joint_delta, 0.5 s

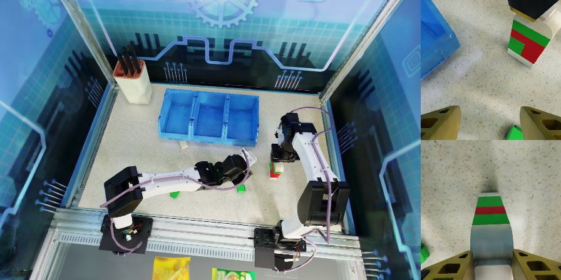R joints 4 95 76 -71 1 2, 293 -290 121, 0 -1 -100, 4 -100 1, 31. L joints -65 106 75 -11 -13 -12, 244 -142 143, 50 -56 -66, -75 -66 -1, 47. Camera -84 -30 980, 46 3 -89, 9 -100 1

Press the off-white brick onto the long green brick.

R498502500501496498519 L500500500500500500501
